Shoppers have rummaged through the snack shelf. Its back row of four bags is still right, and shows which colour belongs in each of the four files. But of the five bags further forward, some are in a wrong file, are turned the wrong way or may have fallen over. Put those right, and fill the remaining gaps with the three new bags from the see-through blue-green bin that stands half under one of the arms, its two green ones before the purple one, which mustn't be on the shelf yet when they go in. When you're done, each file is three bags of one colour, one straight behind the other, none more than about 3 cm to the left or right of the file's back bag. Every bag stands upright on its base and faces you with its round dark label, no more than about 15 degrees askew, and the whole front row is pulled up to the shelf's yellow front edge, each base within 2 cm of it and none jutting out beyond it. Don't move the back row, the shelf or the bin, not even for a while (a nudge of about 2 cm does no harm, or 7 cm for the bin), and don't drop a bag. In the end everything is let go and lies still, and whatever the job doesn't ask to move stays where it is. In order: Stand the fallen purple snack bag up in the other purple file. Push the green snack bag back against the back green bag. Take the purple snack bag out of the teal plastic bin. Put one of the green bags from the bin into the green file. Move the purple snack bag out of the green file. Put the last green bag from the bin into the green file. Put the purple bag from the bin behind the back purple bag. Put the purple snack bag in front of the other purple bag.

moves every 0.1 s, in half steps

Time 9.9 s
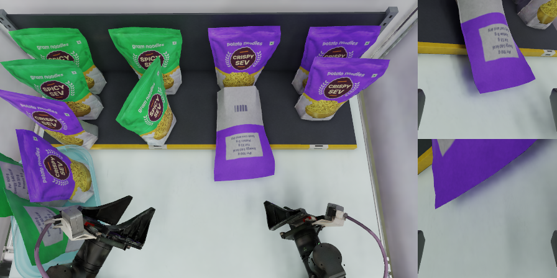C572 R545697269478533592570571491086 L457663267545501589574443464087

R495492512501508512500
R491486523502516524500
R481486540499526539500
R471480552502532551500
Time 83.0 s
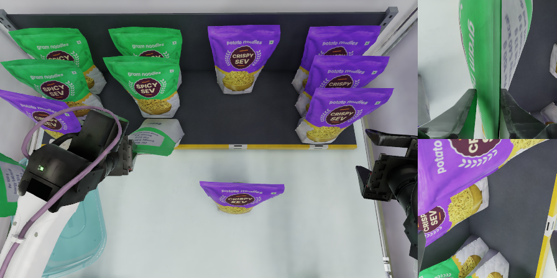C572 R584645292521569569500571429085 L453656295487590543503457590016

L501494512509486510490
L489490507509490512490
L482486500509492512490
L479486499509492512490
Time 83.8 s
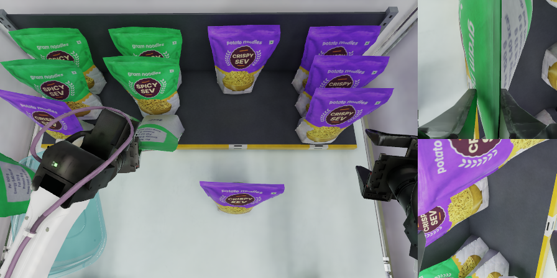C572 R584645292521569569500571429085 L455656297483588544500455589015

L485490496504496507490
L488490495
L490492494
L494492493
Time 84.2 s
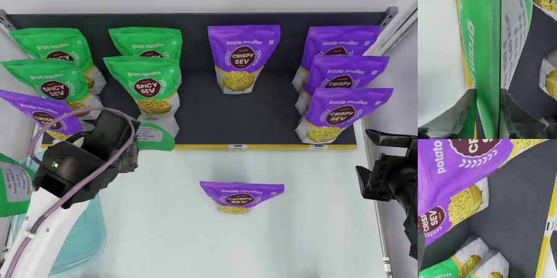C572 R584645292521569569500571429085 L453656297480587545500454589015

L499492494
L499492496
L501492498
L502494500
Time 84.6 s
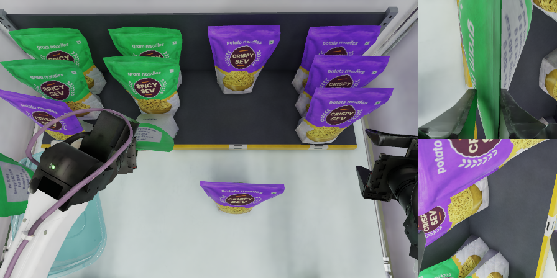C572 R584645292521569569500571429085 L453655297480587545500454589015

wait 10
L504516507496502501490
L506530515492502502490
L507538519490502502490
L508546523486502503490
L508548525486500503490
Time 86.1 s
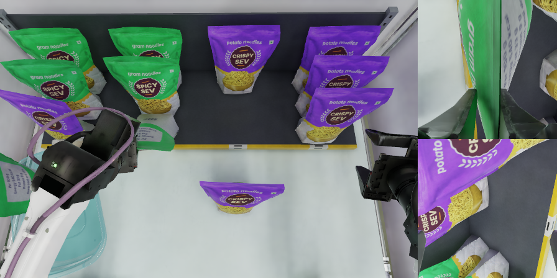C572 R584645292521569569500571429085 L453656297479587544501455589015

L508544523488502501490
L504532516492502500490
L501520512494500499490
L503518512
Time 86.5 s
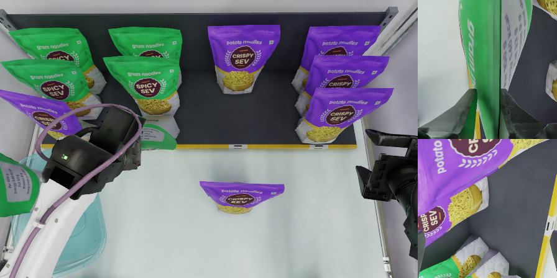C572 R584645292521569569500571429085 L454659299478588542501457590015

L500518510494500499490
L500520510494500499490
L502520508494502499490
L503516505
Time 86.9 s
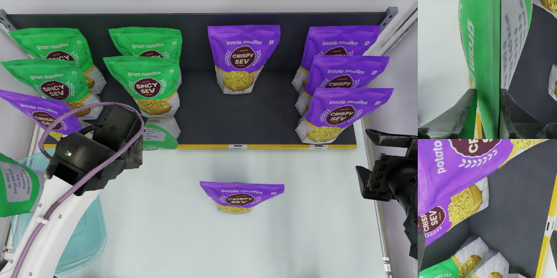C572 R584645292521569569500571429085 L454660299478589541502459591015

L501508504
hold
hold
hold
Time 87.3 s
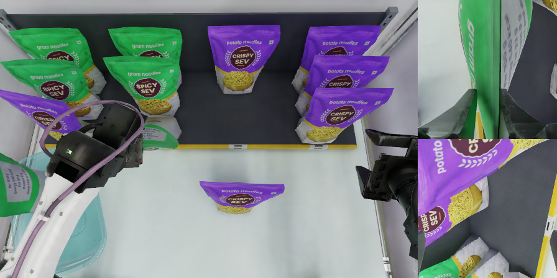C572 R584645292521569569500571429085 L454661300479589540502459591015

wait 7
L500502498500500500540
L500502500500500500540
L501502512501500498540
L497506513498500499535
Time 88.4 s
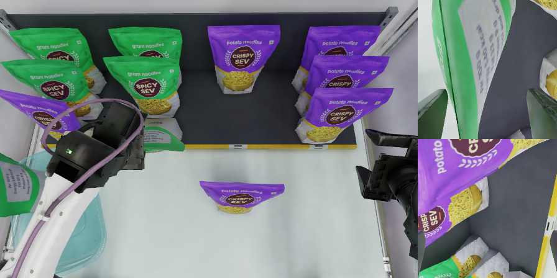C572 R584645292521569569500571429085 L455660303481588544501455589061

L500502535503502495531
L505500554507506494520
L511500571511508493500
L515506581512512491500
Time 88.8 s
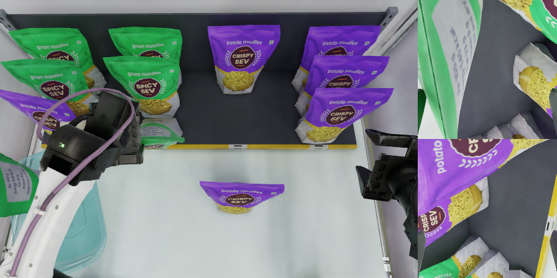C572 R584645292521569569500571429085 L455657311484584552498447585085

L517506580512512491500
L515502581515514492500
L515496581517514492500
L513494581517516494500
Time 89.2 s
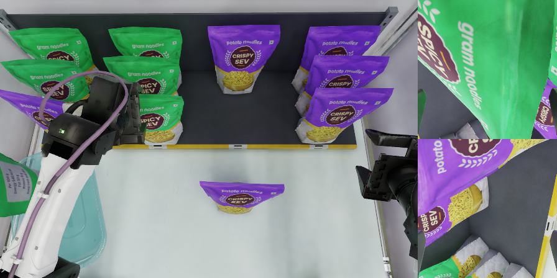C572 R584645292521569569500571429085 L455654324489578561498438578085

L516480541511522485500
L521466501503530479500
L525456457498534474500
L526442428497536470500
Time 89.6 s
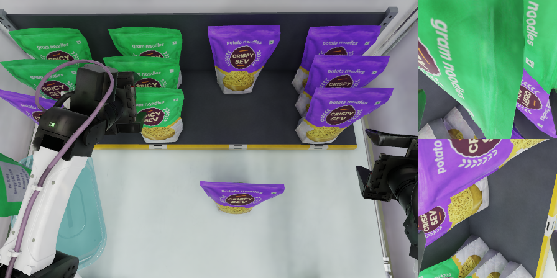C572 R584645292521569569500571429085 L455652329499576565498435576085

L522444410499530478500
L513462402498522484500
L511492417494516493500
L507514437493512496500
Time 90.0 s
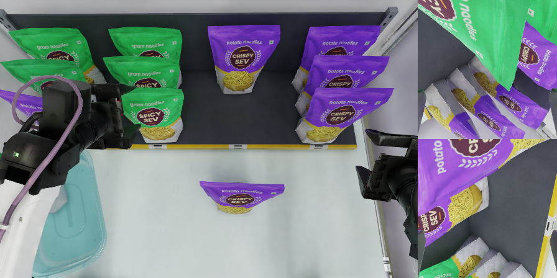C572 R584645292521569569500571429085 L455642316512573567498433574085

L510520465491510498500
L511524479492508500500
L513516487494508499500
L513516487494508499500
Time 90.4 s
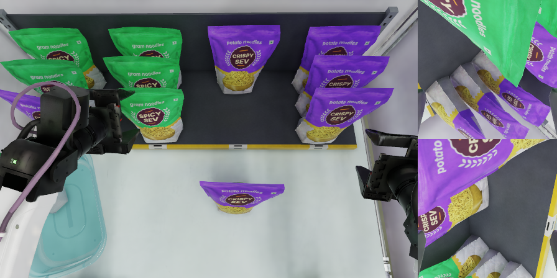C572 R584645292521569569500571429085 L455643314512574567498433574085

L511516485492508500500
L511514485492508500500
L511514485492508500500
L509512486494506501500
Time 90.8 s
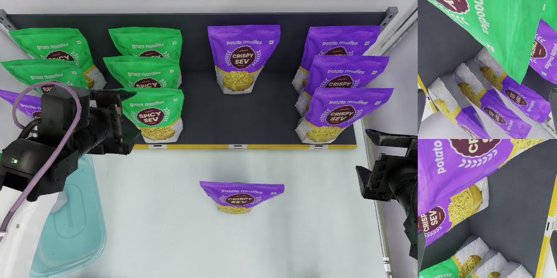C572 R584645292521569569500571429085 L455644314514574566499434575085

L505512488494504501500
L504510491
L502504493
L503500495
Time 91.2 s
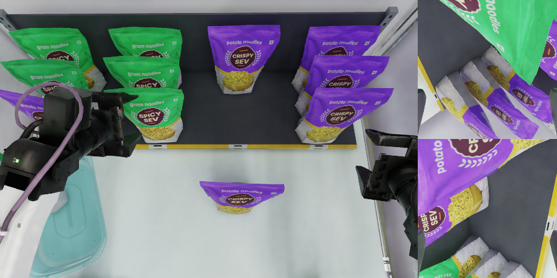C572 R584645292521569569500571429085 L456645313515576564500435576085

hold
hold
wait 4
L474500504502496510500
L450502508503494520500
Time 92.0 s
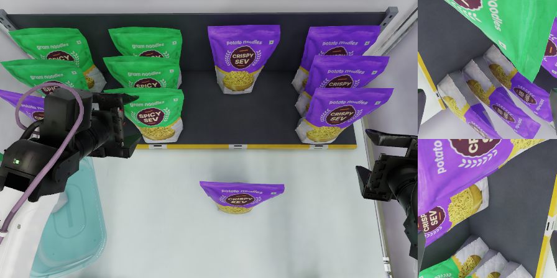C572 R584645292521569569500571429085 L456645312515576564502436576085

L407502514504488534500
L365498520505482546500
L319490527506474558500
L293480530508470566500
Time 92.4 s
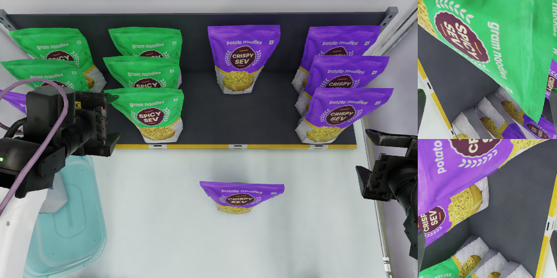C572 R584645292521569569500571429085 L440646314497576564509436576085

L295474529506470566500
L301478528503470563500
L323484524499472556500
L340492526495472548500
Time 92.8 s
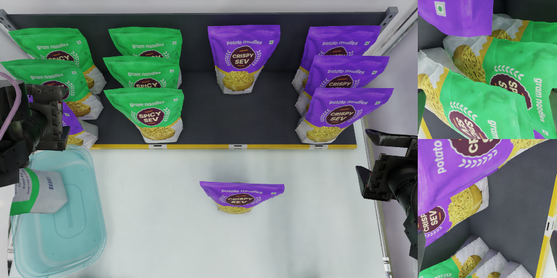C572 R584645292521569569500571429085 L413642316469570564515437576085

L367500528493476541500
L385500528494478534500
L409500524496482526500
L425496522500484518500
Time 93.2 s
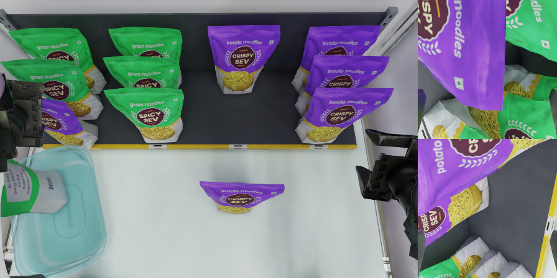C572 R584645292521569569500571429085 L400643317456568559518442580085

L445494519501488514500
L460496520503490512500
L468496520502492510500
L470498520504492507500
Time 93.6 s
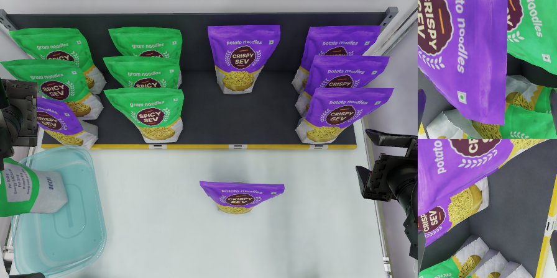C572 R584645292521569569500571429085 L397642317454567558518443580085

L472498519502492508500
L472498519503492505500
L476500518501492506500
L482500511501494504500
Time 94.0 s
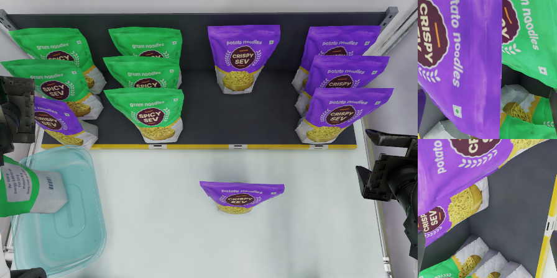C572 R584645292521569569500571429085 L395642319451565558518443580085

L491498504
L498494500
L500494498
L501496498
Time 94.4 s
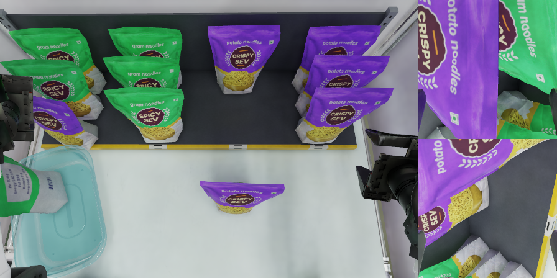C572 R584645292521569569500571429085 L394642320449564557517442580085

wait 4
L497516511496500499500
L493530522492500500500
L488546536488500501500
L484562543484498502500
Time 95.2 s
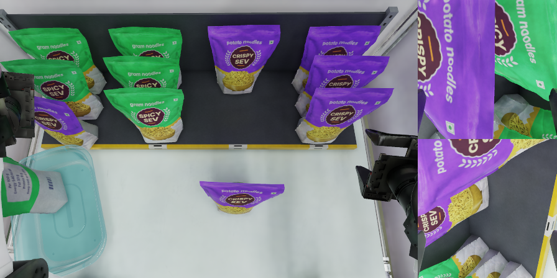C572 R584645292521569569500571429085 L392645323449566556517444581085

L486558536486500501500
L488544528488500503500
L488528511489500505500
L488520501487500505500
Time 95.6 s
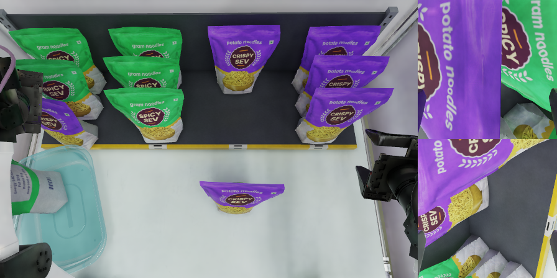C572 R584645292521569569500571429085 L391652327448568552517449584085

L486528483477498506500
L484542467465498507500
L484546459461498507500
L485548454461500507500
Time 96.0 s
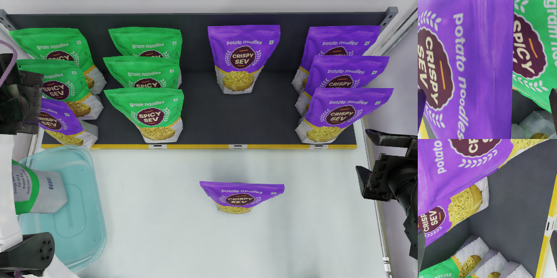C572 R584645292521569569500571429085 L389655326446571544518458589085

L487536446465500507500
L485522440470500505500
L487512437476500504500
L488506435482500502500
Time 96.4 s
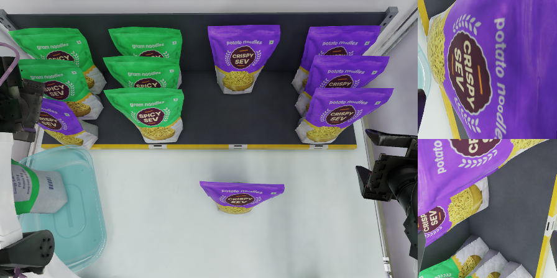C572 R584645292521569569500571429085 L387658321445575537519468593085

L492502442486500501500
L497492453492500502500
L498488467
L500494473
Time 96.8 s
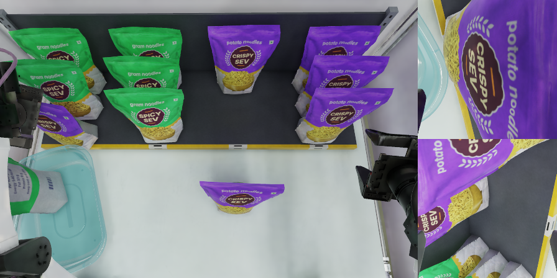C572 R584645292521569569500571429085 L386658317445576534519471594086

L500496475
L500496475
L501496477
L500496482
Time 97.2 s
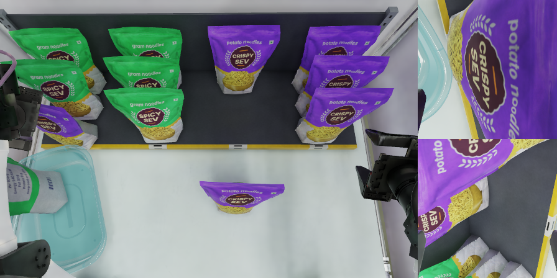C572 R584645292521569569500571429085 L386658316444576534520472594086

L499498488
L500502492
L499502494
L499502496
